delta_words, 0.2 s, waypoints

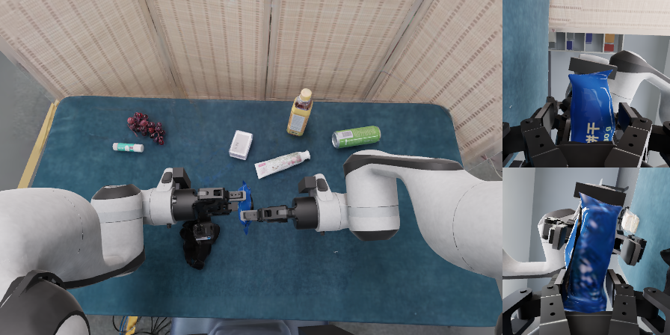R -9 666 153, -100 0 -6, -1 99 16, 39. L -26 668 189, 100 -1 6, -1 -100 6, 65. Camera 880, 0 92 38, 100 0 0

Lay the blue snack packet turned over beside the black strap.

R right 0 tipaway 0 L right 1 up 5 tipaway 0 close 1
